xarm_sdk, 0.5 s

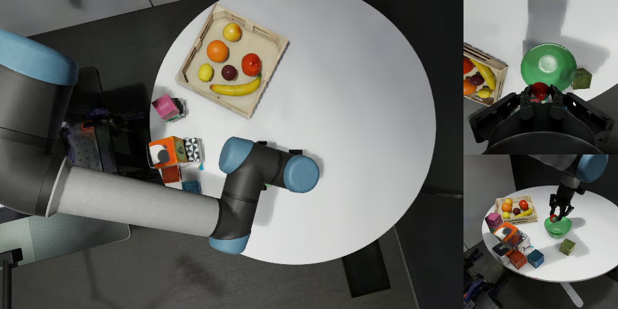R 632 -171 140, -24 19 -95, -22 -97 -13, 40. Camera 562 -201 990, 2 8 -100, 97 -22 0
arm.set_servo_cartesian([632.1, -171.3, 139.8, -172.1, 16.1, -10.7])
arm.set_gripper_position(404)

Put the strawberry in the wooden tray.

arm.set_servo_cartesian([702.1, -55.2, 134.2, -174.1, 9.9, 5.1])
arm.set_gripper_position(4)
